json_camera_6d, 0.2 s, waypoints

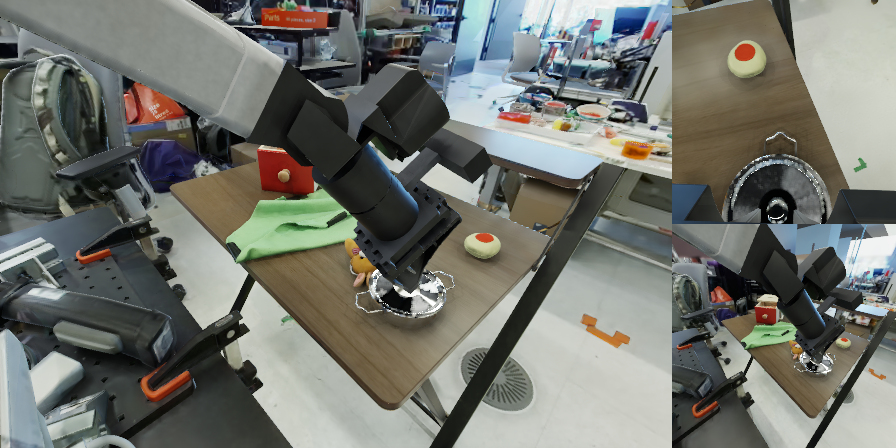R 84 69 414, 59 50 63, 38 52 -77, 28. Camera 330, 3 -84 -55
{"arm": {"position": [0.084, 0.069, 0.414], "rotation": [0.709, -0.696, -0.115, 0.382, 0.516, -0.767], "gripper": 0.028}}

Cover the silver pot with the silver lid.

{"arm": {"position": [0.089, 0.043, 0.400], "rotation": [0.678, -0.721, -0.145, 0.382, 0.515, -0.767], "gripper": 0.029}}
